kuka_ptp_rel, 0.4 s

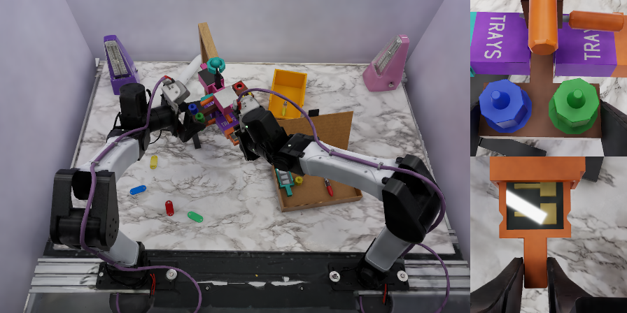R joints 49 97 69 -11 15 9, 329 23 131, 67 40 -62, 53 -85 2, 14. L joints -3 87 50 15 51 17, 394 160 172, 54 -80 -26, -83 -56 1, 71. Camera -175 60 936, 50 -1 -87, 0 -100 1

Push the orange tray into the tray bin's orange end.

R: PTP_REL {A1 -0.08, A2 -0.09, A3 -0.26, A4 0.17, A5 -0.06, A6 -0.04}
R: GRIP(0.5)
L: PTP_REL {A1 0.06, A2 -0.17, A3 -0.20, A4 0.08, A5 -0.16, A6 0.07}
L: GRIP(57.7)
